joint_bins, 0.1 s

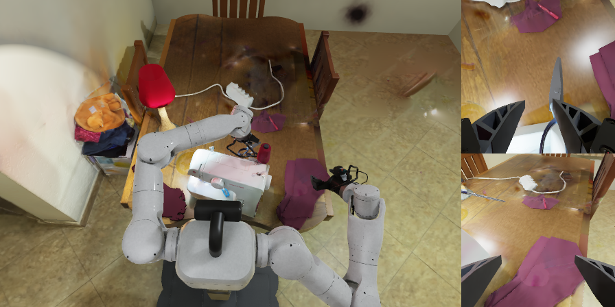R joints 42 39 -26 -119 42 50 47, 357 -413 267, 73 31 -61, 38 -92 -2, 89. L joints -11 -82 6 -73 -160 45 66, 518 -83 258, 32 -14 -94, -40 -92 0, 45. Camera -182 -26 1272, 53 0 -85, 5 -100 3

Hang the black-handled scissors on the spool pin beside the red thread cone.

128 128 128 128 128 128 128 254 123 145 125 106 131 122 128 242
